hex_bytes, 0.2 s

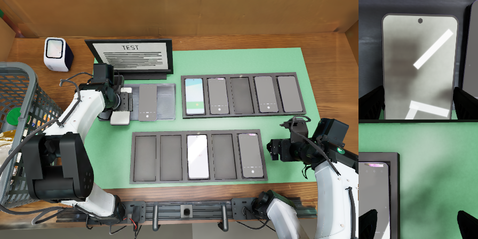R 359 697 145, -1 94 33, 100 0 3, 89. L -228 733 317, -1 96 28, 100 0 1, 76. Camera 791, 0 94 33, 100 0 0

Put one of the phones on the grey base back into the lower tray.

8008008008008008001186EB87375F8068037FA537
